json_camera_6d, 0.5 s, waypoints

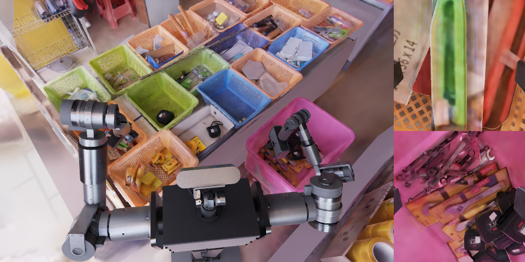R 423 114 1301, -1 50 87, -11 -86 50, 80. L -421 52 1256, -30 27 92, 49 -78 39, 80. Camera 1176, -2 -51 -86
{"right": {"position": [0.423, 0.114, 1.301], "rotation": [-0.994, 0.087, -0.064, -0.107, -0.861, 0.497], "gripper": 0.080}, "left": {"position": [-0.421, 0.052, 1.256], "rotation": [-0.818, -0.566, -0.103, 0.492, -0.781, 0.386], "gripper": 0.080}}

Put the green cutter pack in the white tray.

{"right": {"position": [0.423, 0.113, 1.302], "rotation": [-0.994, 0.087, -0.066, -0.108, -0.861, 0.497], "gripper": 0.080}, "left": {"position": [-0.423, 0.058, 1.257], "rotation": [-0.818, -0.565, -0.107, 0.488, -0.781, 0.390], "gripper": 0.080}}
